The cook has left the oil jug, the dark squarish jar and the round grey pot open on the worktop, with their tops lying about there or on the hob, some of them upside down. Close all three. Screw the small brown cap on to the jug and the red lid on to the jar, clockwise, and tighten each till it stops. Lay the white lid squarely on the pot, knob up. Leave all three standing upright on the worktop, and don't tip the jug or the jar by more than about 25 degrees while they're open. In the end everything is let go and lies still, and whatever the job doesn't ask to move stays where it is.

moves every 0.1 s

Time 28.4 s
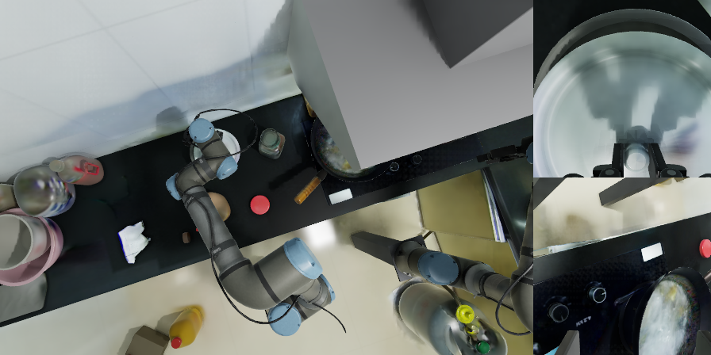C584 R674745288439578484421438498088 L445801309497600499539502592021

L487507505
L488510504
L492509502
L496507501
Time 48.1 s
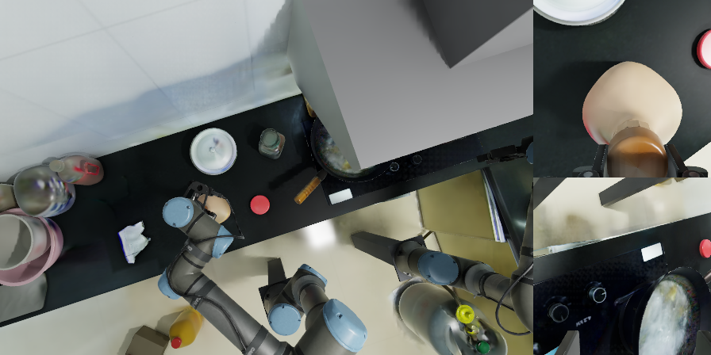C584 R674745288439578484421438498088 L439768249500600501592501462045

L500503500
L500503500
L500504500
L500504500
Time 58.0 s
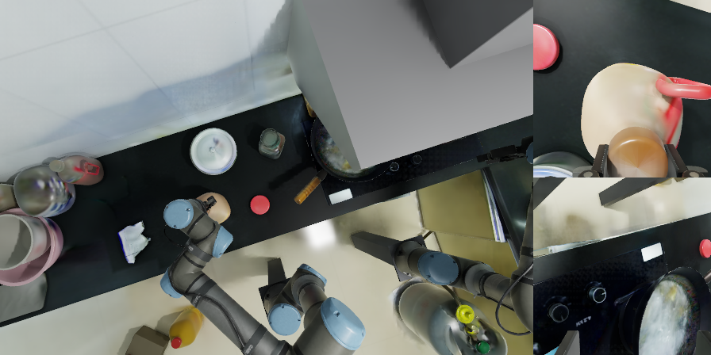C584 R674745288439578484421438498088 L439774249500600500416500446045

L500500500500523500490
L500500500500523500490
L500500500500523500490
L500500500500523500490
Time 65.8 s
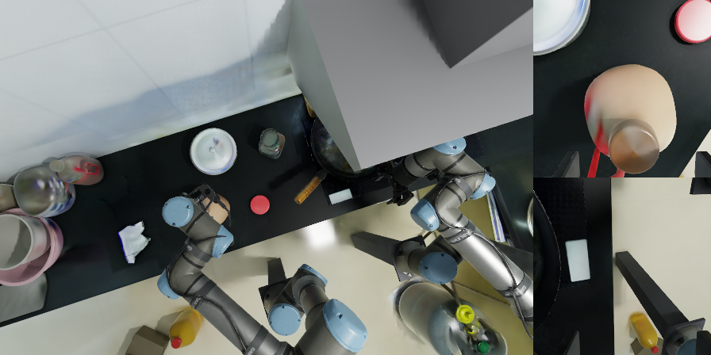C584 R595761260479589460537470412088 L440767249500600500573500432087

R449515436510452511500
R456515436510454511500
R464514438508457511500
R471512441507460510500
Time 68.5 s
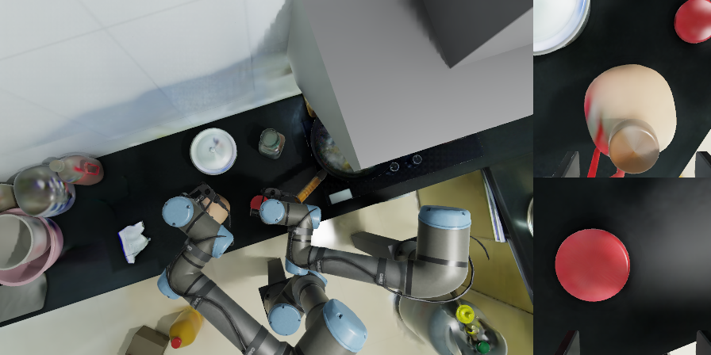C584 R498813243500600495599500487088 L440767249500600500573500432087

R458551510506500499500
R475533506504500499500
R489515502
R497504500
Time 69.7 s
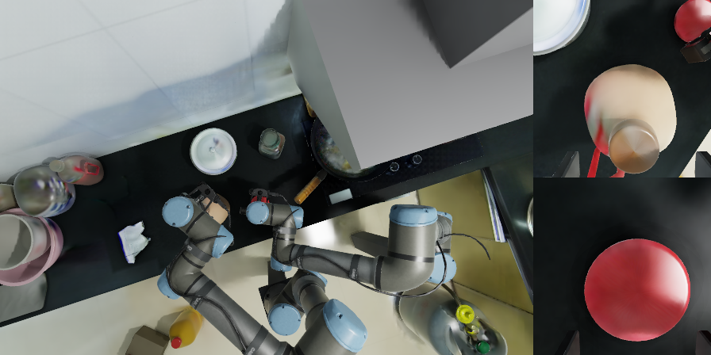C584 R489827246500600500599500487088 L440767249500600500573500432087

R502517503
R501512502
R502511503
R501512504
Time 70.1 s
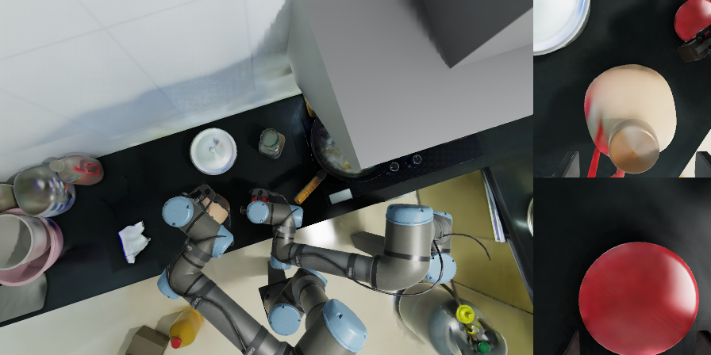C584 R489832246500600500599500487088 L440767249500600500573500432087

R502510507
R503505510
R503501513
R503500514
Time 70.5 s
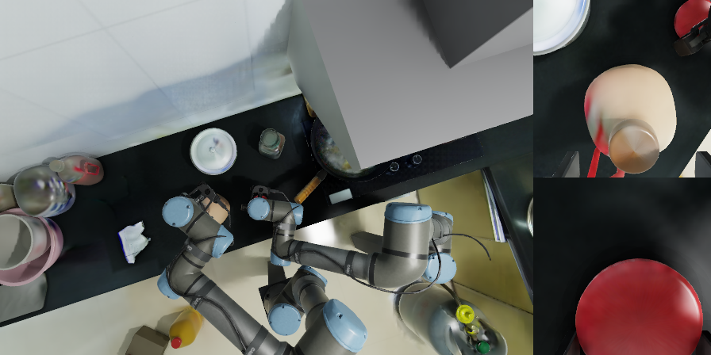C584 R490834250500600500599500487088 L440767249500600500573500432087

R502500510
R502500509
R502501509
R502501509
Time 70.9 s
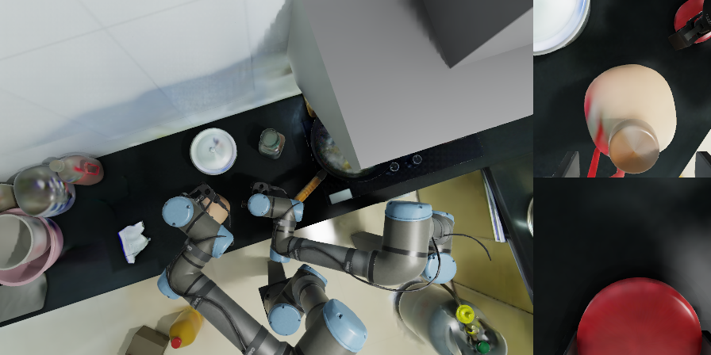C584 R490834253500600500599500487088 L440767249500600500573500432087

R501500505
hold
R501500501500500500460
R501501501500500500460
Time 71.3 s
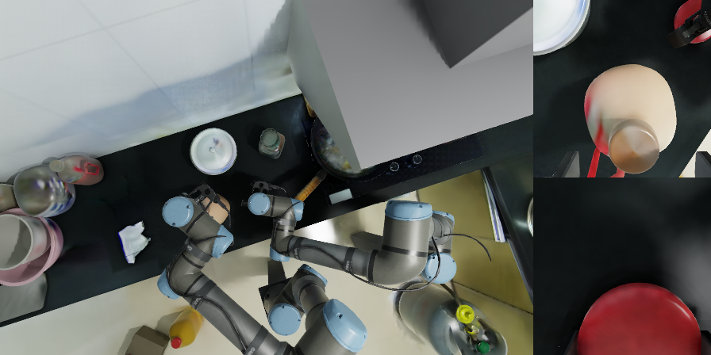C584 R490834253500600500599500487086 L440767249500600500573500432087

R501501501500500500460
R501500501500500500460
R501500501500500500460
R501500501500500500460
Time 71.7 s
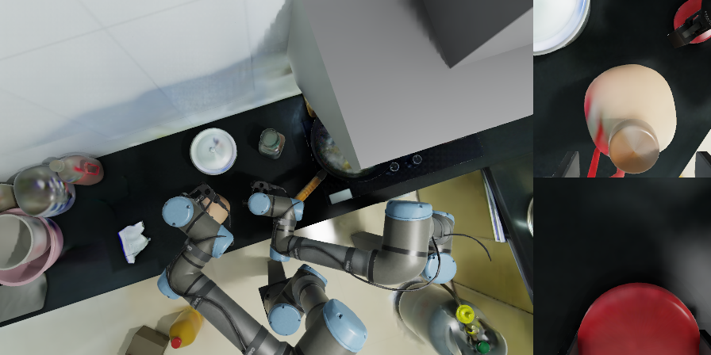C584 R490834253500600500599500487084 L440767249500600500573500432087

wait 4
R501495501
R501489501
R501483501
R500480501
R500480501
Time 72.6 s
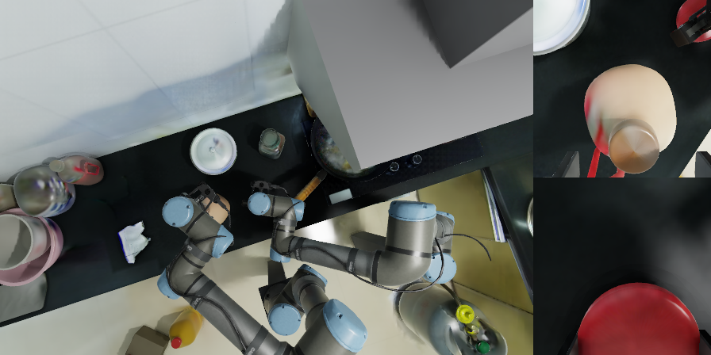C584 R490829253500600500599500487084 L440767249500600500573500432087

R500482501
R500488501
R500494501
R500498500
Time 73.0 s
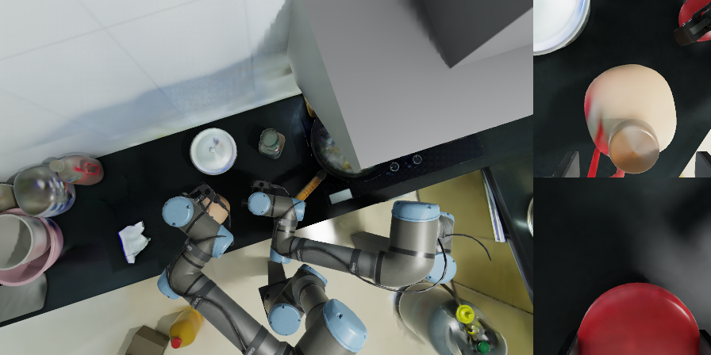C584 R490825253500600500599500487084 L440767249500600500573500432087

R500498500
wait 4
R501495504 L502498503502499499500
R501490507 L504496506504498498500
R501486510 L506494509506497497500
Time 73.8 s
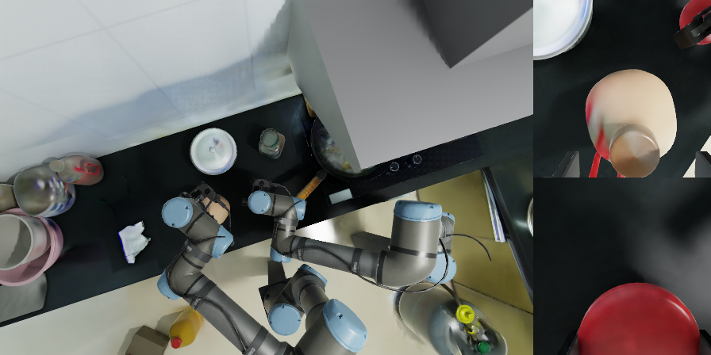C584 R491823255500600500599500487084 L441767251502600503574500433087

R500486510 L505493509506498497500
R500486510 L505493509506498498500
R500486510 L505493509505498498500
R501487509 L506493509505497498500
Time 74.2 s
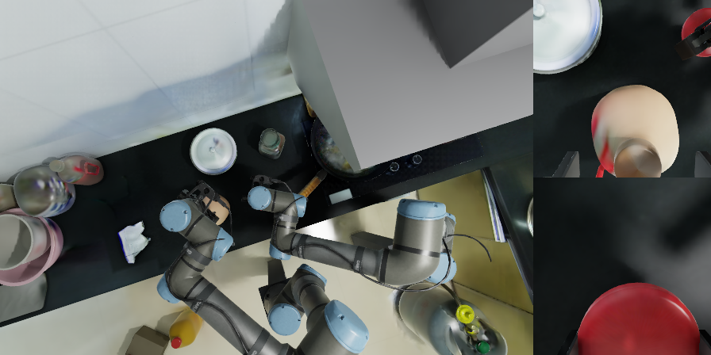C584 R491818258500600500599500487084 L443764254505599510576503435087

R501487510 L506494509505497497500
R501488511 L505494509506497497500
R501487512 L505493509506498497500
R501488512 L506493508506498497500
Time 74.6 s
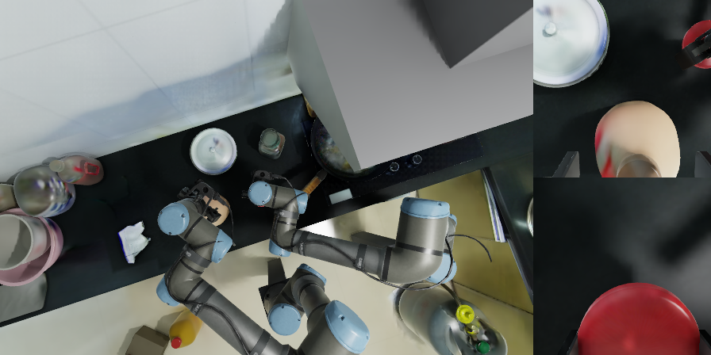C584 R491814262500600500599500487084 L445762257508598517578504437087

R501487511 L506494508505498497500
R501488511 L506494508505497497500
R501488511 L505494509505497498500
R500489512 L505494509506497498500
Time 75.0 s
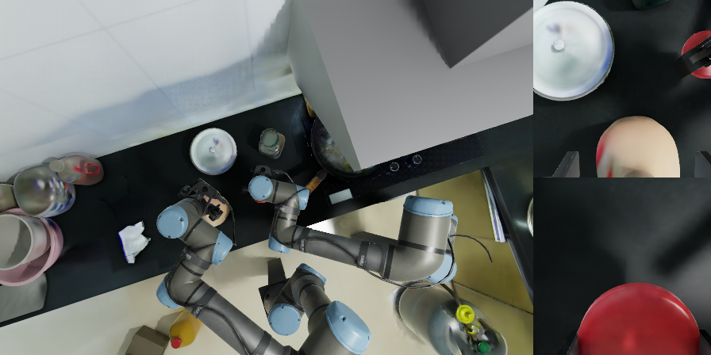C584 R492810266500600500599500487084 L447760260511597523580505440087

R500489513 L506495508506498498500
R501490513 L506495508506498497500
R502491513 L506494508505498497500
R502491513 L506495509505497497500
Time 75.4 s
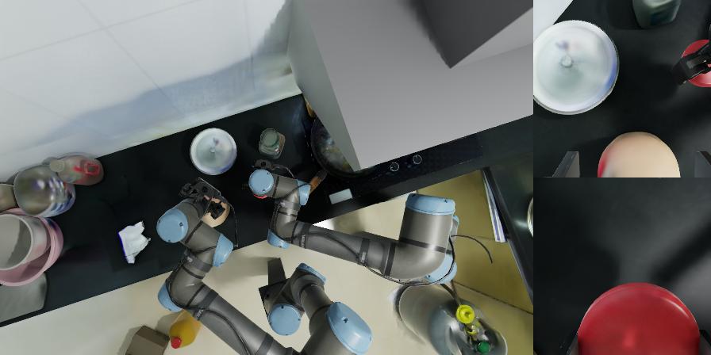C584 R492806271500600500599500487084 L449759263514594530582506443087

R501490514 L506495509505497497500
R501490514 L506495509506497497500
R500495508 L504496505504498498500
R501496509 L505498505504498499460
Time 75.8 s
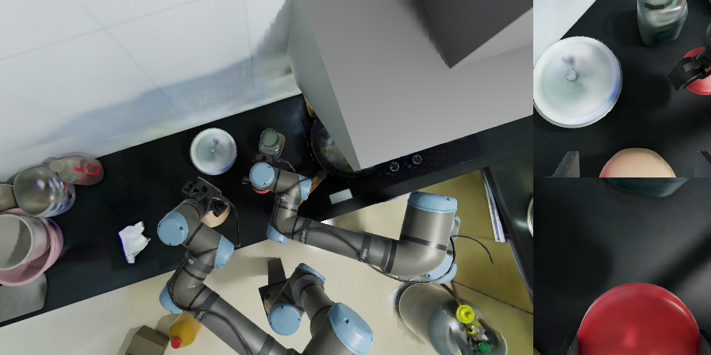C584 R493802275500600500599500487084 L451757266516592536584507446086

R501497510 L505498506504498498460
R501494515 L507498509505498497460
R501495514 L507498509505498497460
R501494514 L508499508505498498460
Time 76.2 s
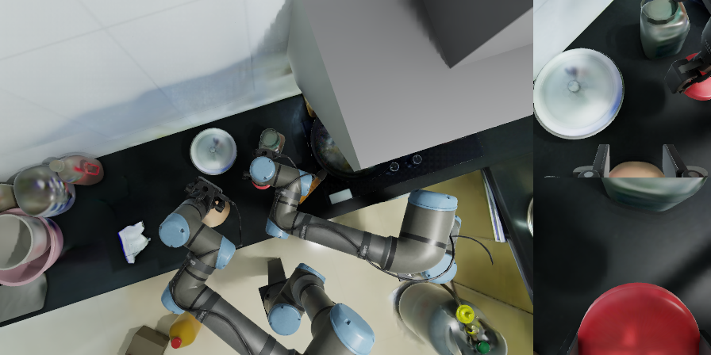C584 R493800280500600500599500487084 L453757269518589541585507448037

R502494514 L508498508506498498460
R502494515 L508498509506498497470
R501497510 L505498506504498498484
R501498510 L506501505503498498495
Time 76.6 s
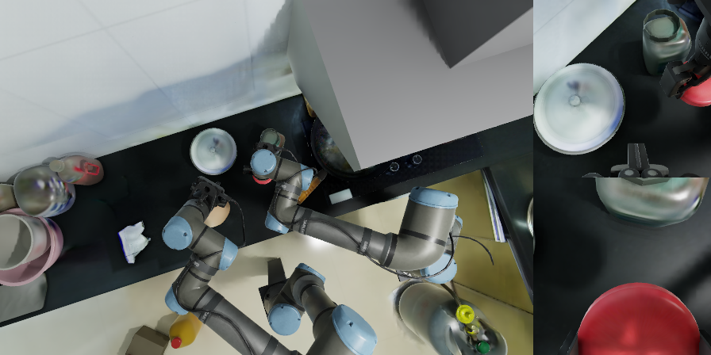C584 R494797284500600500599500487084 L455756272519586547587508450000

R501498511 L507502506504498498500
R502496515 L510504508505498497500
R502496515 L510503509506498497500
R502496515 L510503508505497498500
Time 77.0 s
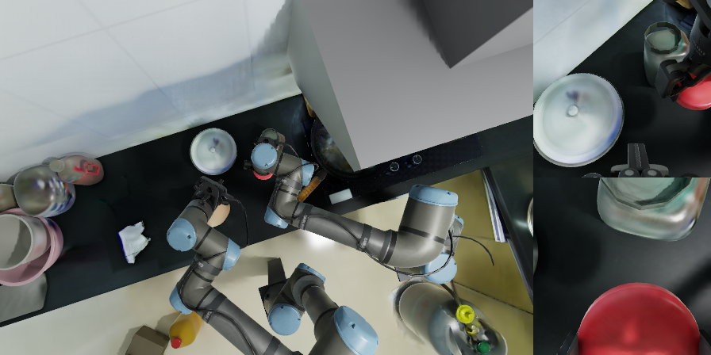C584 R495795289500600500599500487084 L458758274520583552588508453000

R501496515500501500490 L510503509506497497500
R501496515 L510503509505497497500
R502497514 L510506508505498497500
R502499514499501500490 L510509507504498498500
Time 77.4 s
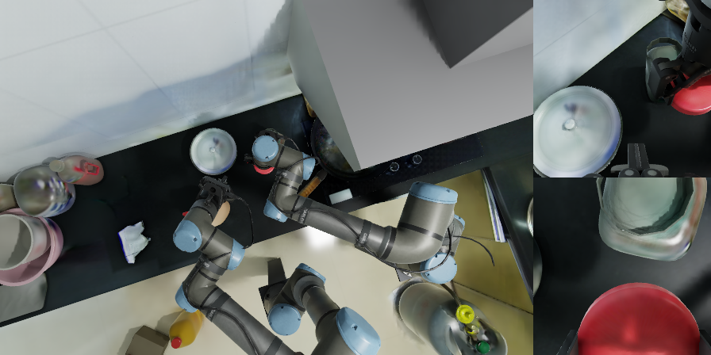C584 R495793294500600500599500486084 L461759277521579558590508456000

R502500513 L511511506504499498500
R502500513500502499490 L511511506504498498500
R502500512 L511511506504498498500
R502500513500502499490 L511511506505498498500
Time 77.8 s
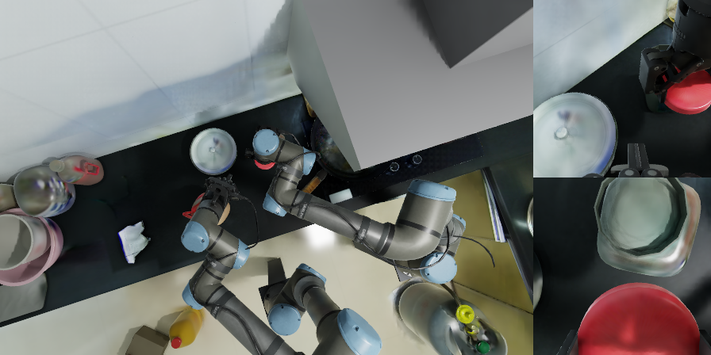C584 R496792299500600500599500484084 L465763280522575562591508459000

R502500513 L511511507505499498500
R502500512 L510511506504499498500
R502501511500501500490 L510511506503498498500
R502502511 L510512505503498498500
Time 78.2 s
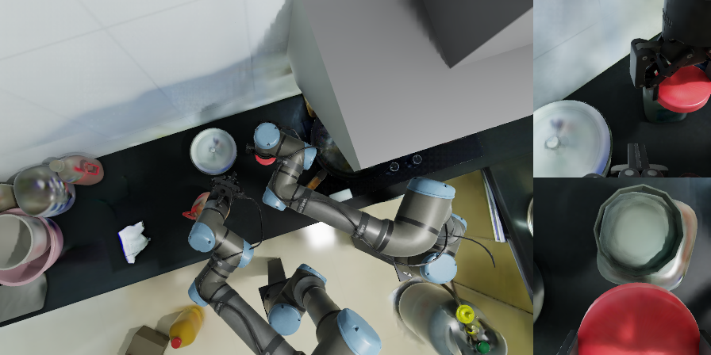C584 R497792303500600500598500483084 L469767282522571566592507461000

R502502512500502500490 L510513505503498498500
R502502512500502500490 L510513505503499498500
R502502512500503500490 L510512505503499498500
R502502512 L510513506504499498500
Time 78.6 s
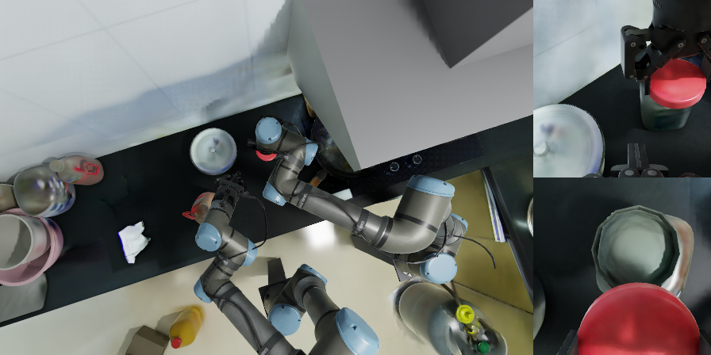C584 R498792307500600500598500480084 L472772284523568570593507463000

R502502512 L510513505504498498500
R502502512500502500490 L510513505504498498500
R502503508 L507508503
R501503504 L507508504502499499500
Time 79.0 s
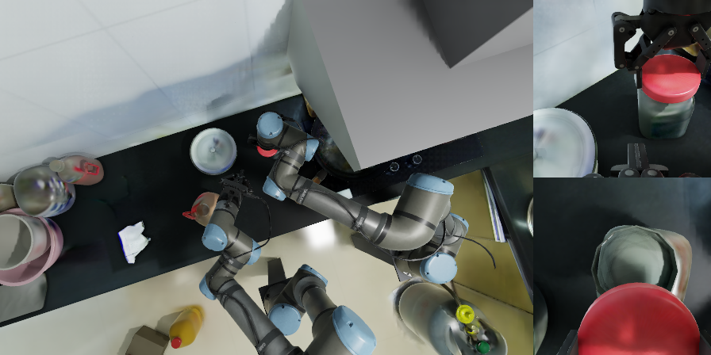C584 R499792311500600500598500478084 L475775285523565573593507465000

R500503500 L508509504502499499500
R500502500 L511513505503499498500
R500502500 L510513505503499498500
L510513505503499498500
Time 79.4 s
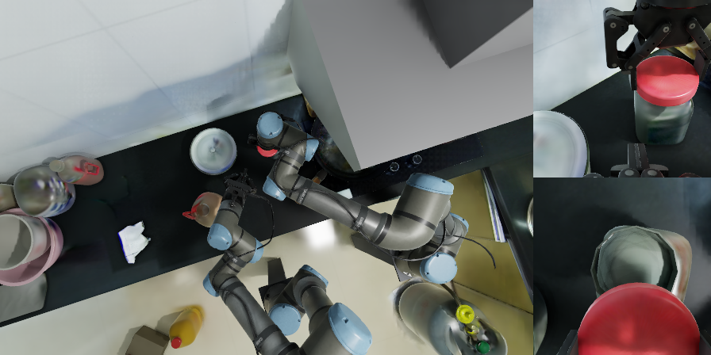C584 R499792311500600500598500478084 L479779287523562575594506467000

L510513505503498498500
L510513505504499498500
L510513505504499498500
L507509503
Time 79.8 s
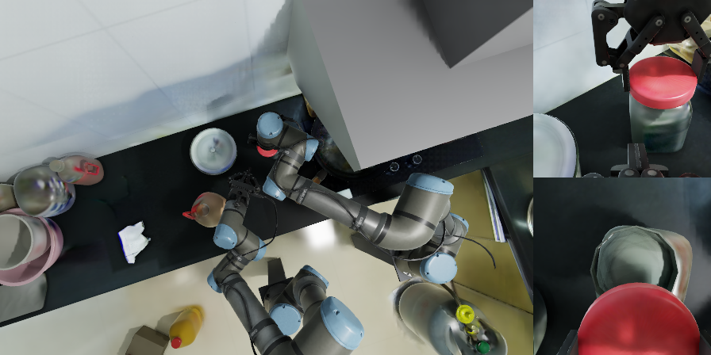C584 R499792311500600500598500478084 L482784289523558578595506468000

L507509503502499498500
L508509504502499498500
L511513505503498498500
L511513505503498498500
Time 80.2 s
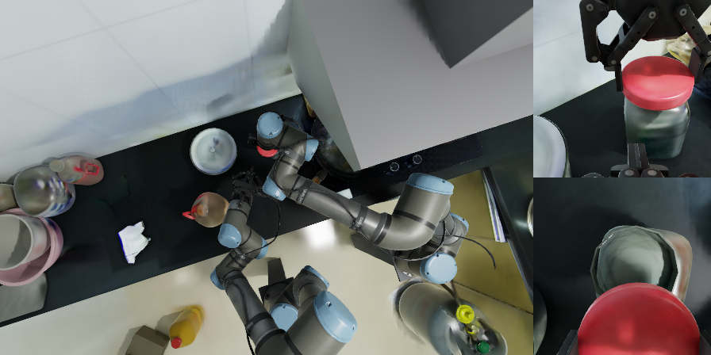C584 R499792311500600500598500478084 L485787290523555580595505470000

L510513505503498498500
L509513505503499498500
L510513505503499498500
L510513505503499498500
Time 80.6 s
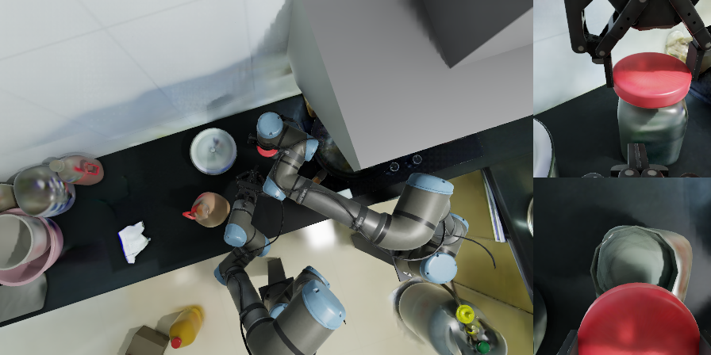C584 R499792311500600500598500478084 L488792292522551583596504472000

L507508503
L507508503502499499500
L508509504503499498500
L511513505504498498500
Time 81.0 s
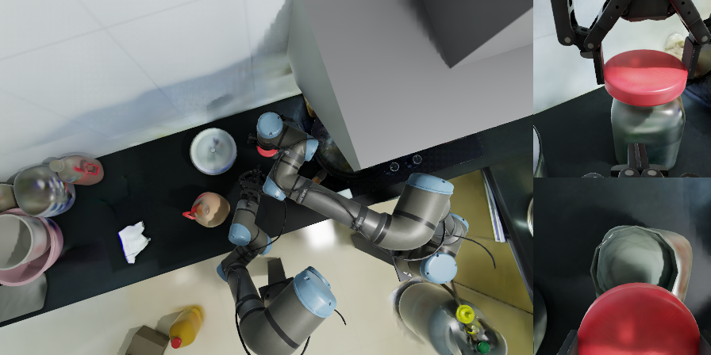C584 R499792311500600500598500478084 L491795294522548585596503473000

L510513505503498498500
L510513505503498498500
L509513505503499498500
L509512504503499498500
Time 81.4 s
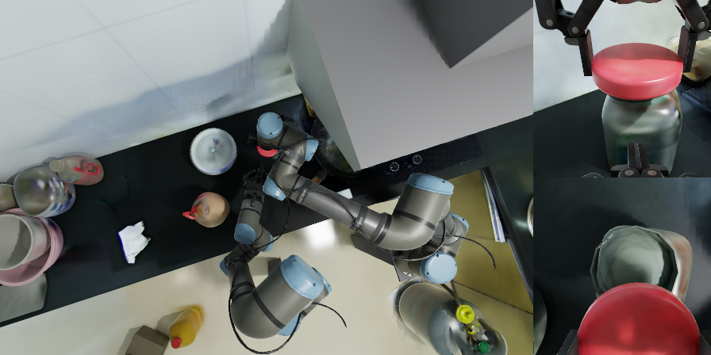C584 R499792311500600500598500478084 L494799295521544587597502475000

L509510503
L507509503502499499500
L504506502
L502506502
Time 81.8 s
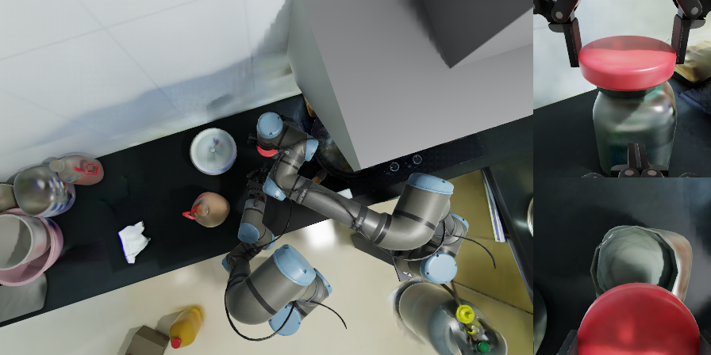C584 R499792311500600500598500478084 L496802296521542588597501476000

L502506502501499499500
L502508503
L502508502
L502506502501500500500
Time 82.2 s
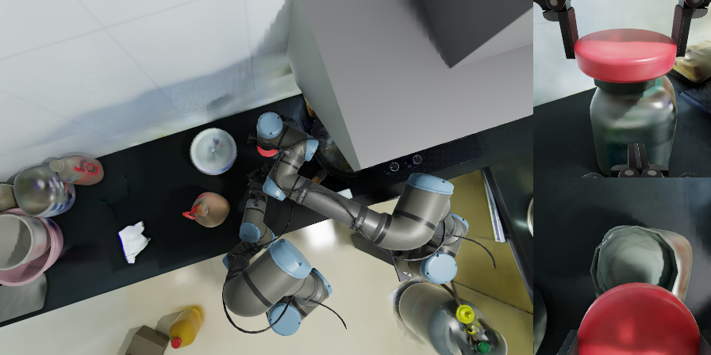C584 R499792311500600500598500478084 L497805297521541589597501477000

L502506502
L502505502
L502505502501500499500
L501504501
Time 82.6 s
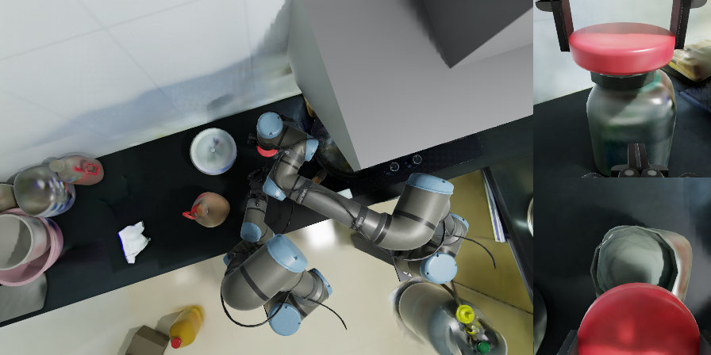C584 R499792311500600500598500478084 L498807298521539589597501477000

L501504501
L501503501
L501503501
L500503501
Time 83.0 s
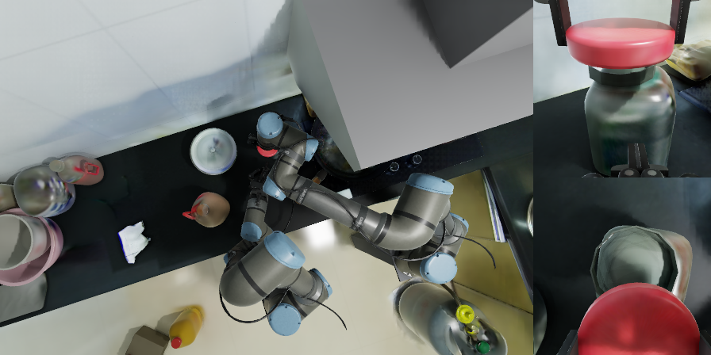C584 R499792311500600500598500478084 L498808298521539590597500477000

L500502501501499500500
L500502501
L501502501
L501503501
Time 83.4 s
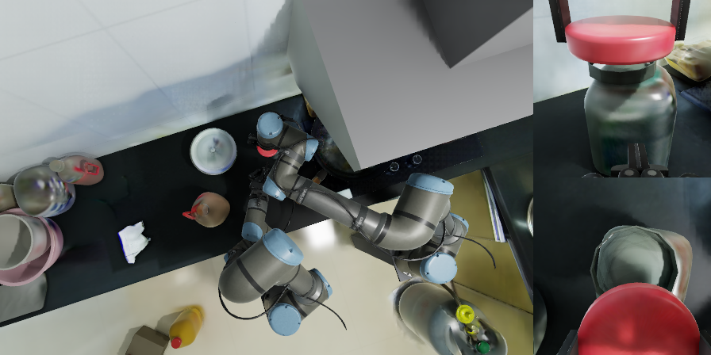C584 R499792311500600500598500478084 L499809298520538590597501478000

L501503501
L500503501
L500503501501500499500
L501503501
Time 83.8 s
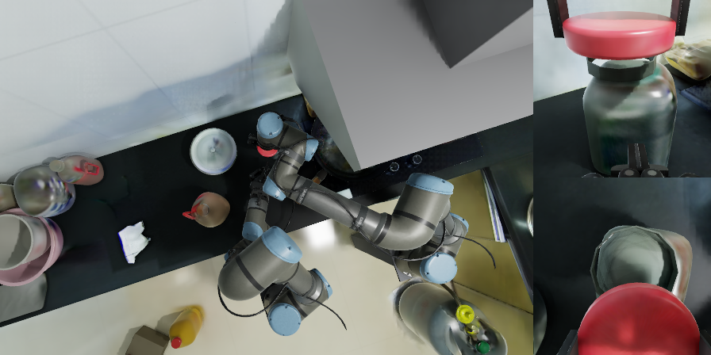C584 R499792311500600500598500478084 L499810299521538590597500478000

L501502501
hold
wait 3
R501502505 L500501502
R502504510 L500500503
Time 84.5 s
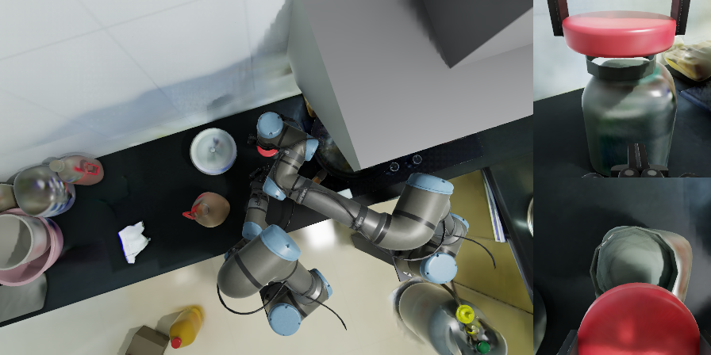C584 R499793312500600500598500478084 L499810299521537590597500478000

R503506514 L500500504
R501503509 L500500502
R501503508 L500499503
R501502508 L500500503
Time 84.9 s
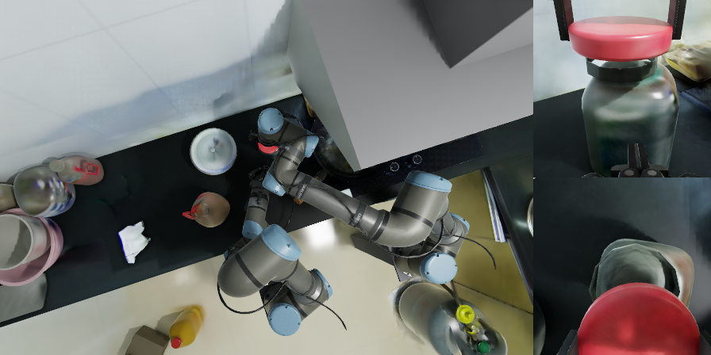C584 R500794315500600500598500478084 L499810300521537590597500478000

R502503510 L500500504
R501502510 L500500503
R501502507
R501502506 L500500502
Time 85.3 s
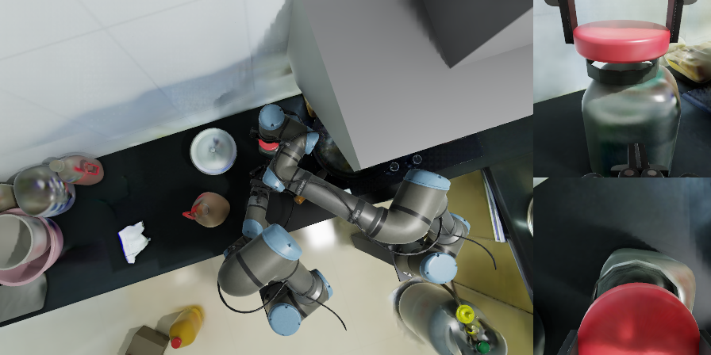C584 R500795318500600500598500478084 L499810301521537590597500478000

R502502505
R501502507 L500500502
R501501506 L500500502
R500501506
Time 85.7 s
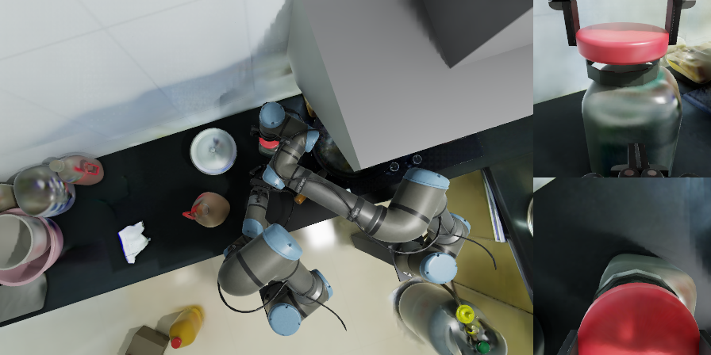C584 R501796320500600500598500478084 L499810302521537590597500478000

R501501504
R501501505 L500500501
R501501504
R501501503 L500500502
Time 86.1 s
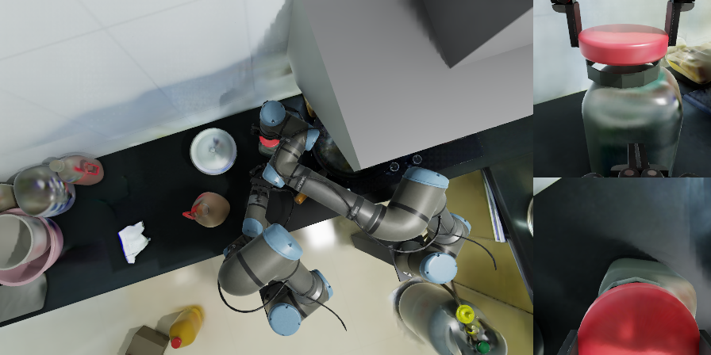C584 R501797322500600500598500478084 L499810302521537590597500478000

R500501501
R500502501 L500500502
R500502501 L500500502
R500503501 L500500503
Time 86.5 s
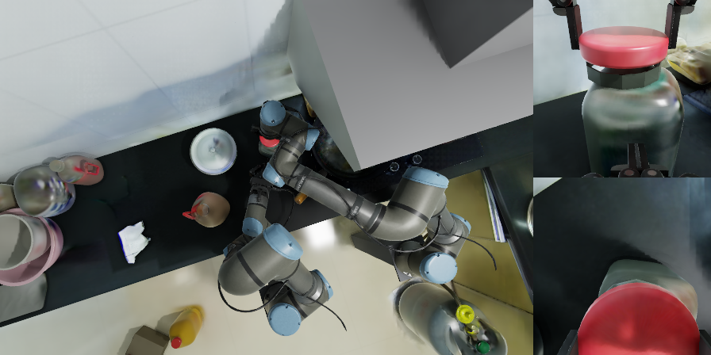C584 R501797322500600500598500478084 L499810303521537590597500478000

R500503500 L499500503
R500502500 L499500503
R500502500 L500500502
R500502500 L500500502
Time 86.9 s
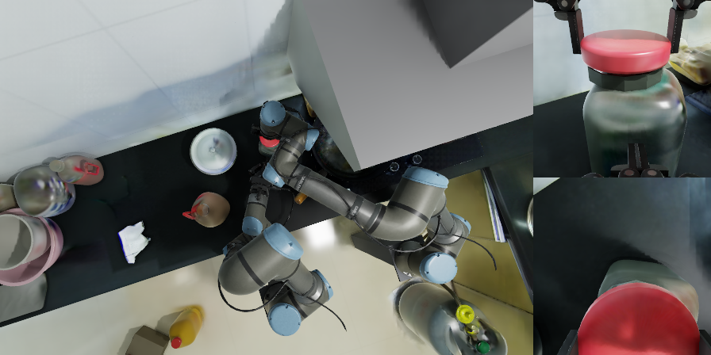C584 R501798322500600500598500478084 L499810304521537590597500478000

R500503500 L500500502
R500503500 L500500503
R500503500 L500500503
R500503500 L500500503
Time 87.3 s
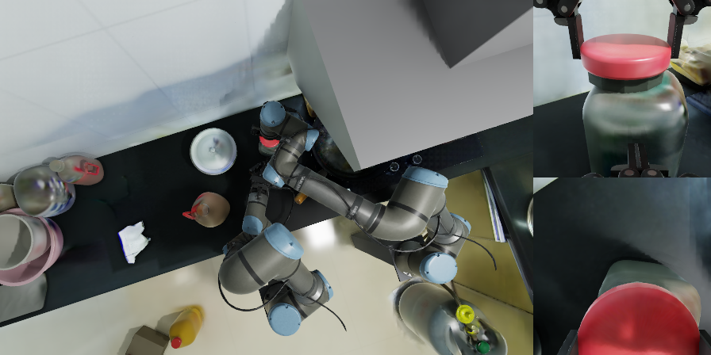C584 R501799322500600500598500478084 L499810305521537590597500478000

hold
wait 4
R500502500
R500503500
R500503500
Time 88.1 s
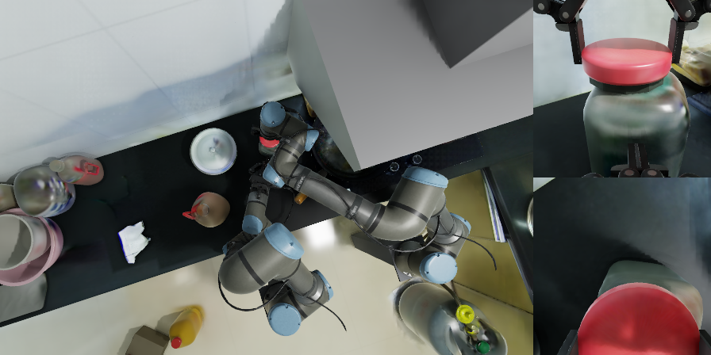C584 R501800322500600500598500478084 L499810305521537590597500478000

R500502500
R500502500
R500503500
R500503500
